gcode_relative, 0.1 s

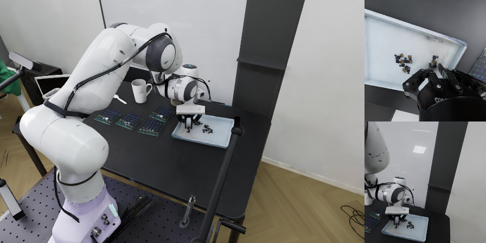R 642 -74 23, -2 0 -100, -36 93 1, 26. Camera -285 -437 862, 71 31 -63, 39 -92 -1

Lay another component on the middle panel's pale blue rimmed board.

G91 G1 X0.0 Y0.0 Z0.0 A0.0 B0.0 C0.0 S26.8
